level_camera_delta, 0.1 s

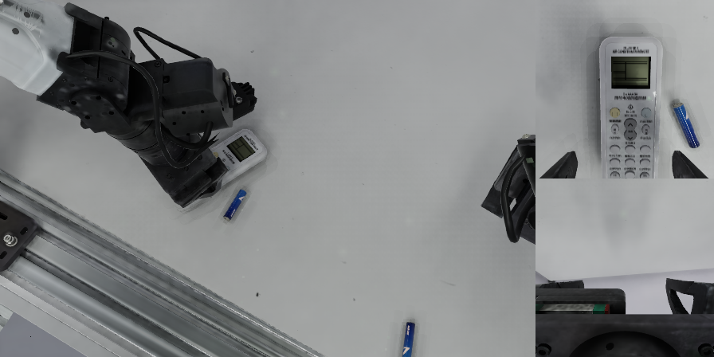R 271 485 249, 30 68 67, -87 -9 48, 95. L -87 658 373, 24 95 20, 59 2 -80, 71. Camera 703, 1 88 47, 100 -1 0

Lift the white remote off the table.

R500500500 L505512500499499497496
